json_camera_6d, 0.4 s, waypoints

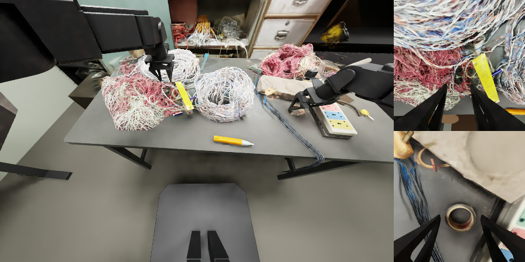R 450 -107 480, -4 31 95, 98 -16 9, 75. L -141 -235 497, 1 52 85, 99 9 -7, 44. Base. Camera 396, -1 -51 -86
{"right": {"position": [0.450, -0.107, 0.480], "rotation": [-0.176, -0.938, 0.300, 0.984, -0.156, 0.090], "gripper": 0.075}, "left": {"position": [-0.141, -0.235, 0.497], "rotation": [0.108, -0.850, 0.515, 0.994, 0.086, -0.068], "gripper": 0.044}, "base": [0.000, 0.000, 0.000]}

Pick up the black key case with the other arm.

{"right": {"position": [0.448, -0.103, 0.487], "rotation": [-0.176, -0.935, 0.309, 0.984, -0.157, 0.086], "gripper": 0.078}, "left": {"position": [-0.141, -0.235, 0.497], "rotation": [0.108, -0.850, 0.515, 0.994, 0.086, -0.068], "gripper": 0.045}, "base": [0.000, 0.000, -0.001]}
